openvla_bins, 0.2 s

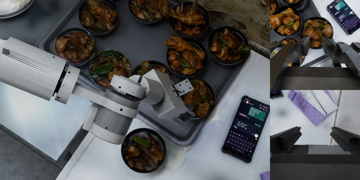R 353 324 803, 1 32 95, 84 51 -18, 74. L 116 25 1018, 37 9 93, 46 85 -26, 32. Camera 1043, 0 -34 -94

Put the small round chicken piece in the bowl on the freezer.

128 128 128 128 128 128 255 128 129 130 128 128 128 115
